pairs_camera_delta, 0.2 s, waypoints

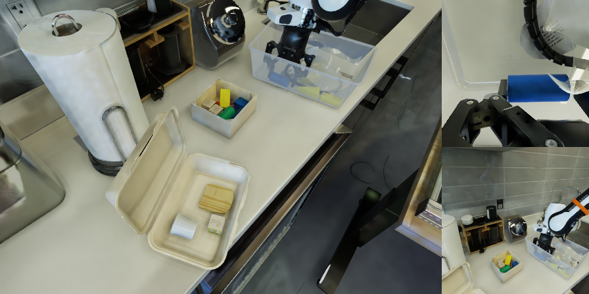R 186 -205 819, -13 74 66, 83 45 -34, 75. Camera 555, 0 -60 -80

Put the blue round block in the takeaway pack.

position x=-1 y=-6 z=+5 rotation rx=+1.0 ry=-0.2 rz=-1.0 grip=-53
